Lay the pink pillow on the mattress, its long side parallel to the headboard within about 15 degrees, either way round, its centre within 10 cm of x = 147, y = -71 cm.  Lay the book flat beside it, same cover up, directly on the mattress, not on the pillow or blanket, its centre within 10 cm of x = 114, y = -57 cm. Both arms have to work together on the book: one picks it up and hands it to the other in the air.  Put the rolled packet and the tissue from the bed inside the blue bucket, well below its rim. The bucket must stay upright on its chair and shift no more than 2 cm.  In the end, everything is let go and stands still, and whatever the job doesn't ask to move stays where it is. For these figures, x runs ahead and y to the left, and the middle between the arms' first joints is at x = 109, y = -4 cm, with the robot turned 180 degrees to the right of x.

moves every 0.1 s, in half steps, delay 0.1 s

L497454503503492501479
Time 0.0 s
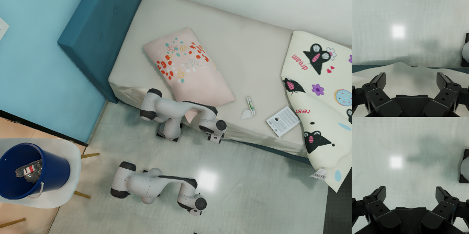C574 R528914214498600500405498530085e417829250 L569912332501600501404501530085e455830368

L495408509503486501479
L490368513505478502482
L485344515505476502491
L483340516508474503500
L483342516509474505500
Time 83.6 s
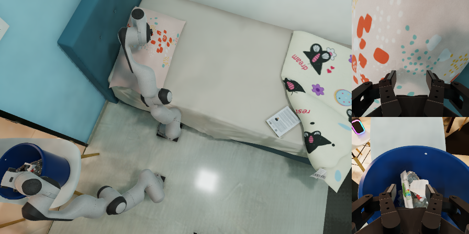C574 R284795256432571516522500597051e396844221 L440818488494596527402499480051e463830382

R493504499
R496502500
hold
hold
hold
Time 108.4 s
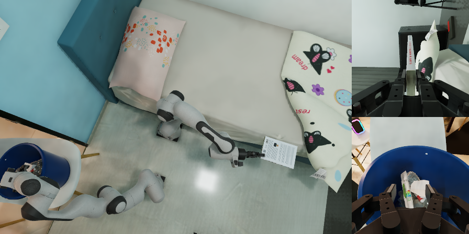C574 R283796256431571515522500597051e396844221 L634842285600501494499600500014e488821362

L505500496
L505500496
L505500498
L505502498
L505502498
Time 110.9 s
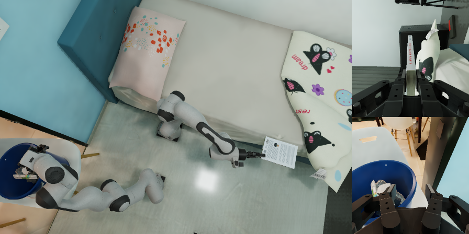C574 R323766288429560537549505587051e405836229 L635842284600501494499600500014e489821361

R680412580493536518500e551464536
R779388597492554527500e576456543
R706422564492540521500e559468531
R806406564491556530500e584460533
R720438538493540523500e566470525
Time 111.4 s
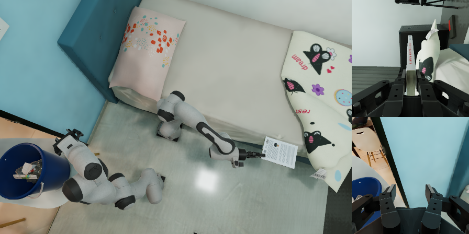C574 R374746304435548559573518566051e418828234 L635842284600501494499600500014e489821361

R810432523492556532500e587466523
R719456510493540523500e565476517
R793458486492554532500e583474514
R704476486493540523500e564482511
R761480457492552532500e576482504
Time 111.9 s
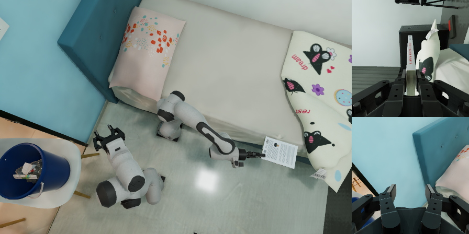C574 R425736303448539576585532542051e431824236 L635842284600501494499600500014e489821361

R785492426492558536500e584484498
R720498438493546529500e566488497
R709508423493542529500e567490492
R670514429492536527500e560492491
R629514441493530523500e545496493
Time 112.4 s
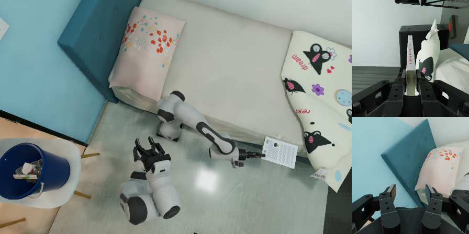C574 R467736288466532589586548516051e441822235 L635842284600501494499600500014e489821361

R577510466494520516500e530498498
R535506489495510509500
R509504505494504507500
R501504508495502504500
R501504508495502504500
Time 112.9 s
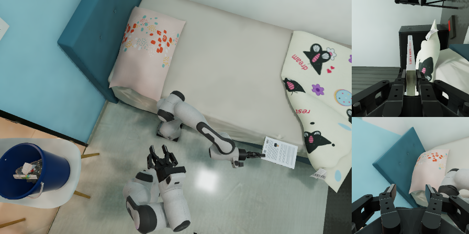C574 R474737284470531590585551511051e444821234 L635842284600501494499600500014e489821361

R504504509495502504500
R504504509
R502502510
R503500507
R503500503
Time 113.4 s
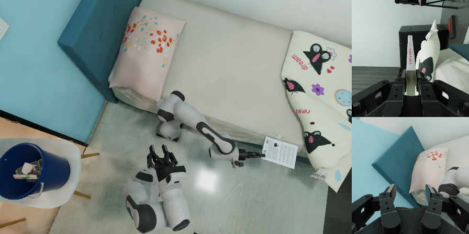C574 R474737285470532590584553509051e444821234 L635842284600501494499600500014e489821361

R503500501
hold
hold
R517500503501502502500e511500500
R558500513502506510500e523498503
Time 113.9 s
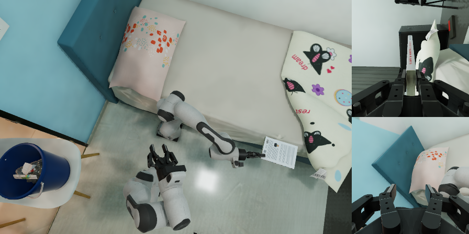C574 R474737285470532590584553509051e446821235 L635842284600501494499600500014e489821361

R623502526505514522500e542498506
R701508540508526534500e563498509
R778530545509536544500e584500511
R719530534506528534500e565502508
R753554528507532541500e572504505
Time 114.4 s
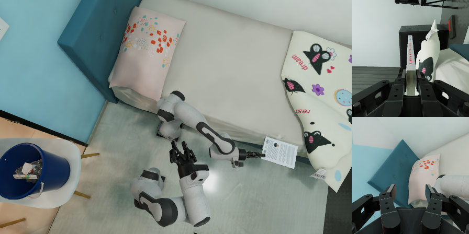C574 R508739291477522595573569501051e456821235 L635842284600501494499600500014e489821361

R797582519508544547500e578510503
R730570516505538535500e552508503
R767608506503540542500e568514501
R804648490503548547500e582520492
R735622492501540537500e559516496
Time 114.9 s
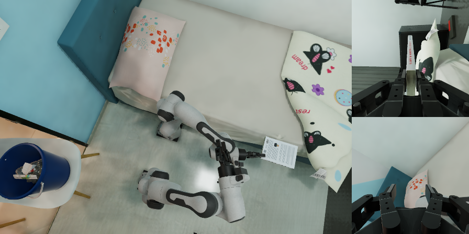C574 R559755291496513599549587491051e472824235 L635842284600501494499600500014e489821362

R757662478501542541500e571524488
R667614487497530528500e544516491
R701654470497538532500e554522483
R727694454495546537500e563532474
R674660469495536528500e547524482
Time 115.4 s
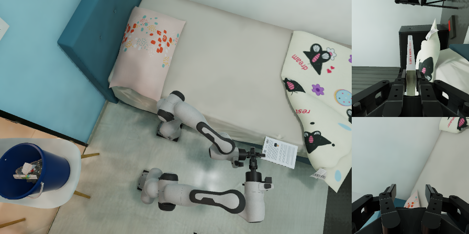C574 R603782283518511598524596485051e486829231 L635842284600501494499600500014e489821362

R677688461496534530500e557532475
R671700453495536528500e557538470
R670714444493540529500e556542464
R649706447494536527500e553544461
R618678456494530522500e546540465
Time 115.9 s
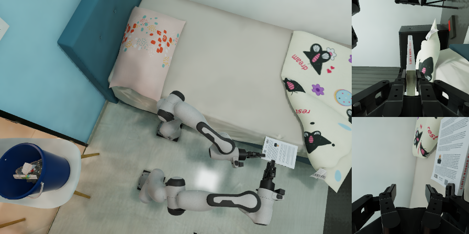C574 R640822267540515590497599485051e497837224 L635842284600501494499600500014e489821362

R585638474492522517500e533532475
R550590493491514510500e518518487
R523548512489508505500e506504499
R506524524489504500500
R498514529487502499500
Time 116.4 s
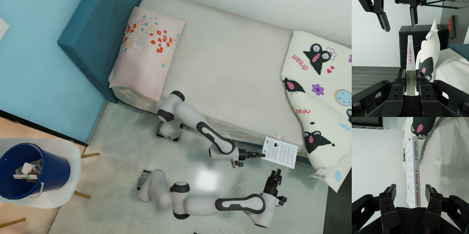C574 R649835260546516587490599487051e502842219 L635842284600501494499600500014e489821362

R496514530487500499500
R496518530487500499500
R497518528487500499500
R496516526489500500500
R497514519492500501500
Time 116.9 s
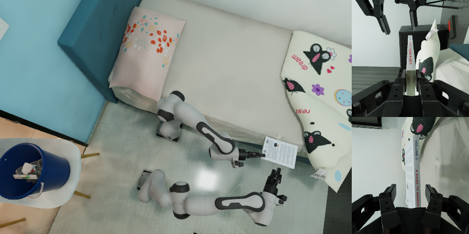C574 R649835263546519587490598484051e502842219 L635842284600501494499600500014e489821362

R497510512
R497506503
hold
hold
R500502496
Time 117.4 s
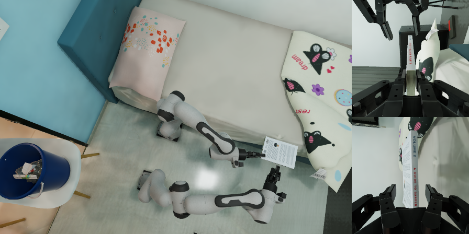C574 R649836265546521586490598482051e502841220 L635842284600501494499600500014e489821362

R500502496
hold
hold
hold
hold
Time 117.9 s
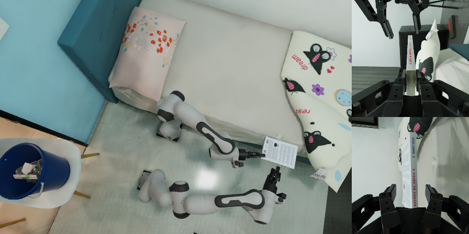C574 R649837264547521586490598482051e502841220 L635842284600501494499600500014e489821362

hold
R505510517516500491504
R513524529529500483500
R522528545535500480500
R526528550531500482500
R527514541524500485500
R525498533518500486500
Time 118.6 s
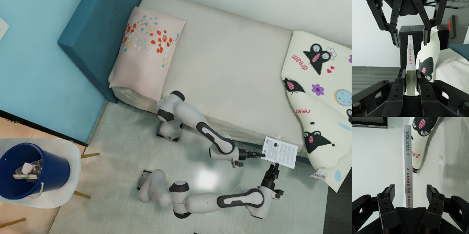C574 R651843273547506588495600495055e503842220 L635842284600501494499600500014e489821362

R527488525514500487500
R528482523510502489500
R529480520511502491500
R530478518511502491500
R529478516511500491500
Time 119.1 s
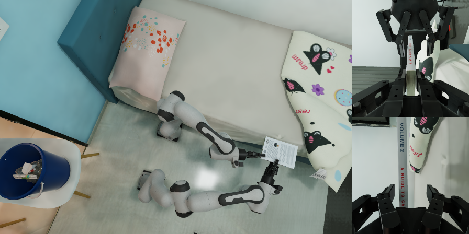C574 R653843277547505588497600496055e504843221 L635842284600501494499600500014e489821362

R530480513511500491500
R531482510511500491500
R529484507509502491500
R527484501509502491500
R525484498508502492500
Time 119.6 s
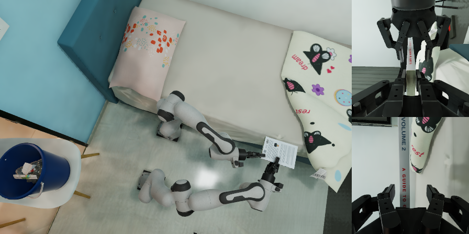C574 R654843280547504588497600497055e506844222 L635842284600501494499600500014e489821362

R522484495508500492460
R522486495508500492460
R522486495508500494460
R518490496508500494460
R514492498507500495467
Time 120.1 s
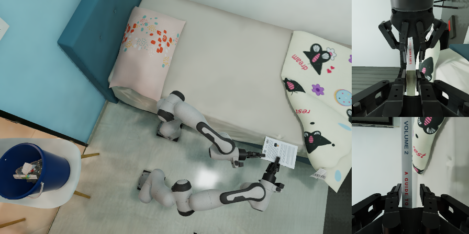C574 R656842280547501588499600499023e507846222 L635842284600501494499600500014e489821361

R508494499503500497477
R504498498501500497486
R502498495499502498486 L498498496
R502498495499502498486 L496498495
R501498493 L496498495
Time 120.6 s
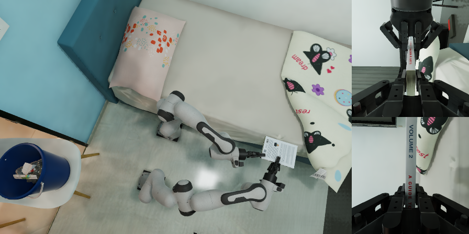C574 R657841280547499588500600501014e509847222 L635842285600501495499600501014e488821362

R501498493 L496498495
R501498493 L496498495
R501498493 L496498495
R501498493 L496498495
R501498493 L496498495
R501498493 L496498495
R501498493 L496498495
R501498493 L496498495
R501498493 L496498495
R501498493 L496498495
R501498493 L496498495
R501498493 L496498495499500498540
R501498493 L496498495499500498540
R501498493 L496498495499500498540
R497496499 L499502498500500500535
R493494503 L503508503500498500527
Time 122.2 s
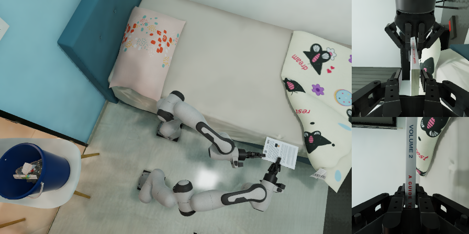C574 R658842279548499588501600501014e509848221 L634841284600500494500600500042e488821362

R491492504 L506510504500498500518
R492494506 L506510504500498500509
R492496506 L506508504
R491496504 L505508502
R493498503 L504504500
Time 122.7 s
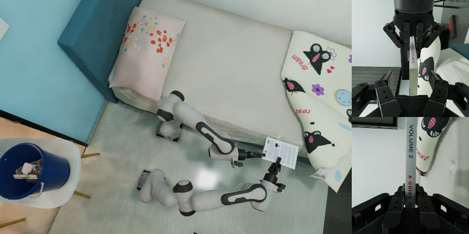C574 R658841279548499588501600501014e509848222 L634842284600500494500600501060e488821362

R494500501 L504502500
R494500501
R494502501
R496504500
R496506500 L471498498
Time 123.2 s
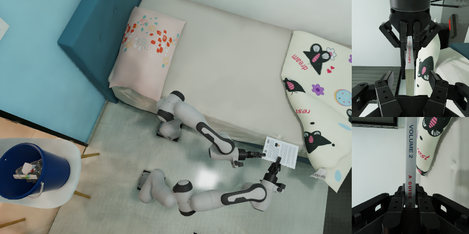C574 R657840280548499588501600501014e509848222 L635842285600500495500600501060e487821362

R497506499 L441498500
R497506497 L440498503
R497504497 L418496508
R498502496 L405496513
L407462517
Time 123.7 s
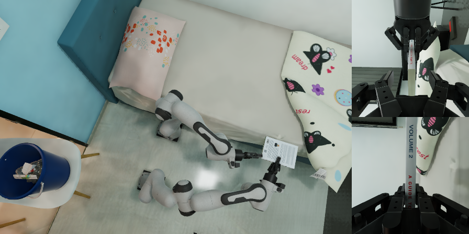C574 R657841279548499588500600501014e509847222 L627842283600499493501600500060e483822365

L415426520
L428388521
L441364520
L449354514
L454350505
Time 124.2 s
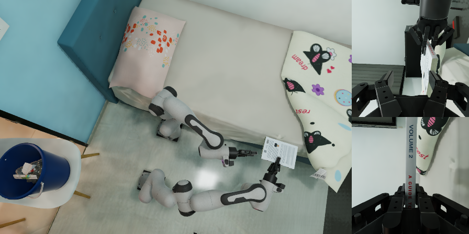C574 R657841279548499588500600501014e509847221 L615820287600498496502600498060e474824372

L458350499504504505500
L460352494504504505500
L461350491504504505500
L463350490504504505500
L461348491504502505500
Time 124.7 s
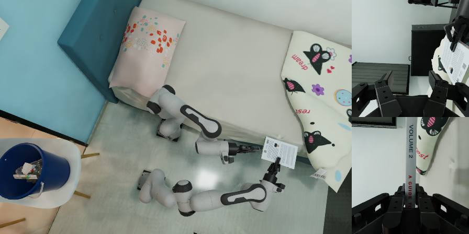C574 R657841279548499588500600500014e509847221 L609795288600499495501600498060e472825375

L463348490505502502500
L464348488505502502500
L468348486504502505500
L479392483504502505500
L491434480504504505500
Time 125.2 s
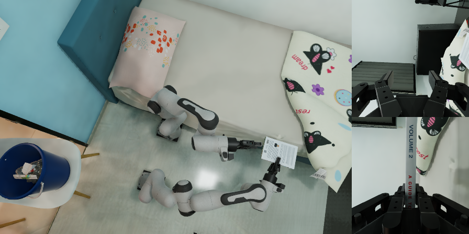C574 R657841279548499588500600500014e509847221 L602768290600498496501600498060e474824374

L498474477504504505500
L499492478505504507500
L497496484504504505500
L494492487504504505500
L491490491
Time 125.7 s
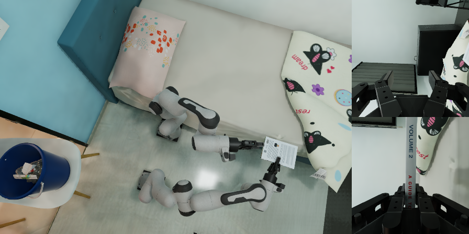C574 R657841279547500588500600500014e509847222 L602765288600500495500600499060e477823372

L493492494
L497496497
hold
hold
hold
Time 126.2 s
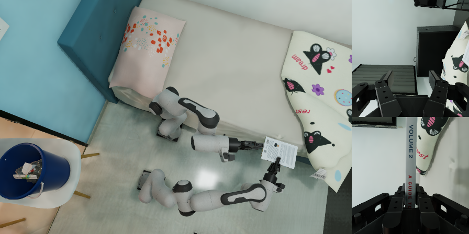C574 R657841279548499588500600501014e509847222 L602764287600501494499600500060e477823371

hold
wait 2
R492500532500494500490e503500507
R462508617496480502490e506500528
R414518739494458501490e511498559
R422520714492462501490e510498552
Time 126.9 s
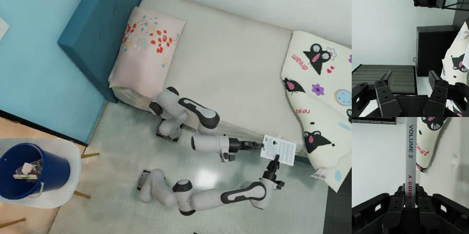C574 R653841291540499592500600501014e509847225 L602764287600501494499600500060e477823371

R364532796487446501490e508496573
R395528702487462501490e501496548
R320538776486442502490e499494568
R364530692487458501490e496496545
R274540771485438500490e491494574
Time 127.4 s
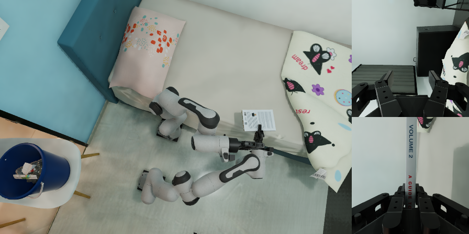C574 R627845343508504600500600496014e510847239 L602764287600501494499600500060e477823371

R328532690487454499490e491494550
R233542747484436498490e483494575
R304532665486454498490e487494550
R219540701482438495490e478492569
R299530628487456495490e483494545
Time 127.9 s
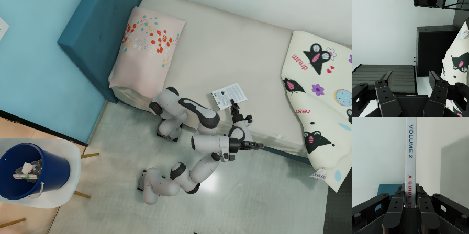C574 R585850387472510596503599490014e508846253 L602764287600501494499600500060e477823371

R228536647486442493490e474494560
R309528591489460494490e482496539
R263532596489452494490e475496546
R261530582488452492490e474494544
R295528560489458494490e477496537
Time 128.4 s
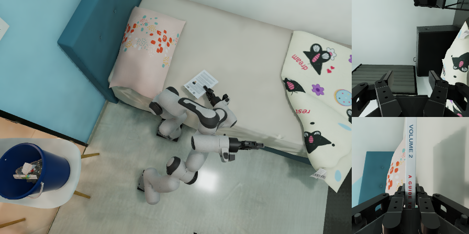C574 R539854412443516581509599487014e504845263 L602764287600501494499600500060e477823371

R370520531490474493490e485496520
R445512505495488493490
R496506486496496495490
R512506482
R511506484
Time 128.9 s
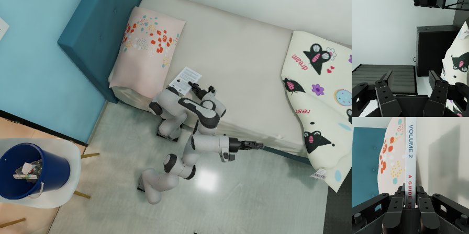C574 R522856417435519574512598486014e501845268 L602764287600501494499600500060e477823371

R503506488
R499502492
R494500496
R495500498
hold
